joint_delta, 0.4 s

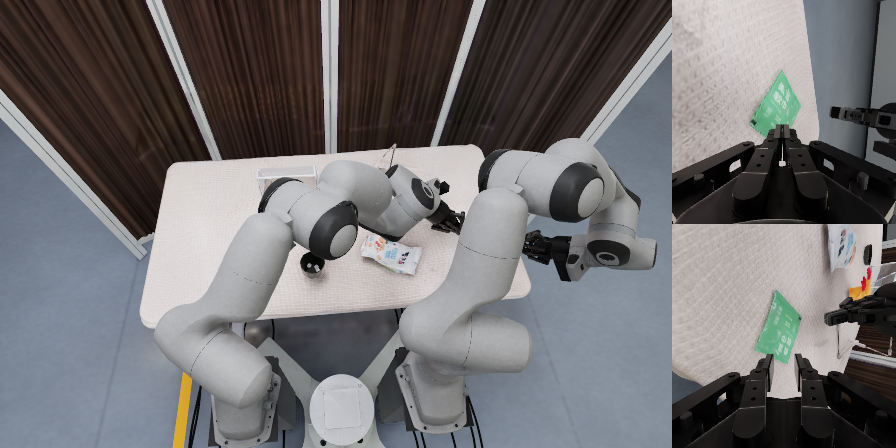R joints -16 41 -51 -121 69 88 61, 329 -573 77, 45 65 -61, 35 50 79, 22. L joints -37 52 -19 -88 -66 145 -17, 397 -419 67, -27 -74 -61, -21 -58 79, 1. Camera -192 21 1113, 52 -4 -85, -7 -100 0

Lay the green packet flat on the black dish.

R490523522504519511487499 L492534501525499507509499
